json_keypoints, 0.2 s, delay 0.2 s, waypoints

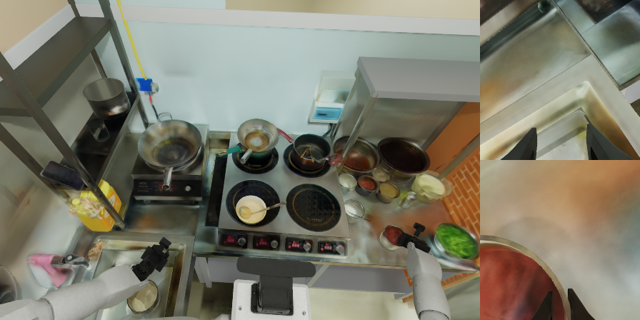R 565 -779 -82, 57 -29 -77, -46 -89 -1, 11. L 362 432 60, 73 -11 -67, -41 -85 -32, 36. Camera -42 76 1209, 64 3 -77, 7 -100 2
{"right": {"points": [496.5, -744.2, 9.7, 572.5, -765.2, -82.0, 558.3, -792.8, -82.3]}, "left": {"points": [273.8, 445.3, 140.7, 350.4, 408.7, 51.5, 373.4, 456.1, 69.1]}}

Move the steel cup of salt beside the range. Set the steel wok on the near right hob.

{"right": {"points": [492.8, -744.9, 4.0, 572.3, -754.7, -89.7, 546.4, -804.8, -89.5]}, "left": {"points": [340.0, 373.0, 186.8, 421.2, 330.7, 104.3, 450.9, 368.3, 133.2]}}
